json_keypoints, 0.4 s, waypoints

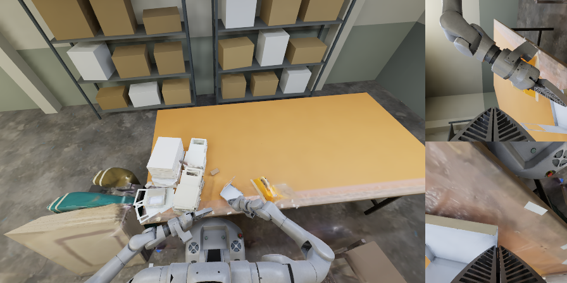R 469 -127 46, 44 44 -78, -72 69 -2, 1. L 334 6 278, 44 -89 -14, -3 14 -99, 0. Camera -42 -29 1333, 64 0 -77, -3 -100 -3
{"right": {"points": [415.9, -179.6, 139.6, 476.7, -134.2, 46.1, 461.7, -119.8, 45.7]}, "left": {"points": [281.5, 112.4, 295.6, 334.0, 7.5, 268.6, 334.6, 4.6, 288.3]}}

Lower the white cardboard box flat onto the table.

{"right": {"points": [416.2, -176.8, 127.2, 476.1, -130.4, 33.6, 461.7, -116.6, 33.4]}, "left": {"points": [281.8, 112.5, 295.9, 334.3, 7.6, 268.8, 334.9, 4.6, 288.6]}}
